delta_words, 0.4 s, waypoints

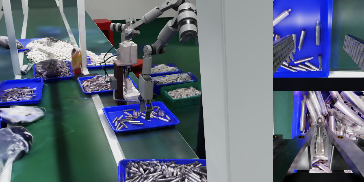R -69 793 1998, 1 100 0, -86 1 -51, 10. L 40 766 1450, -3 100 -1, 26 0 -96, 79. Camera 851, 0 40 92, 100 0 0

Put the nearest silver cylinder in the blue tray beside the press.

R right 1 tipaway 0 open 13 L left 1 down 16 near 1 tipaway 0 close 41
